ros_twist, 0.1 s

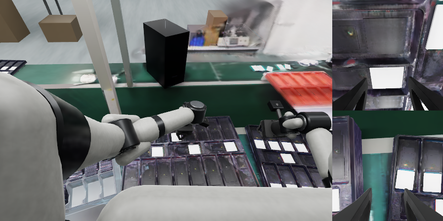R 491 -373 90, 52 1 -85, 1 -100 -1, 41. L 508 -16 33, -1 10 -99, -100 -8 0, 51. Base. Camera 62 56 656, 69 -1 -73, 1 -100 2

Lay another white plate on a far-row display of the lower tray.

right_twist: {linear: {x: 0.000, y: 0.000, z: 0.000}, angular: {x: 0.00, y: 0.00, z: 0.00}}
right_gripper: {position: 0.042}
left_twist: {linear: {x: -0.064, y: 0.083, z: 0.151}, angular: {x: -0.07, y: -0.02, z: -0.06}}
left_gripper: {position: 0.053}
cmd_vel: {linear: {x: 0.000, y: 0.000}, angular: {z: 0.00}}
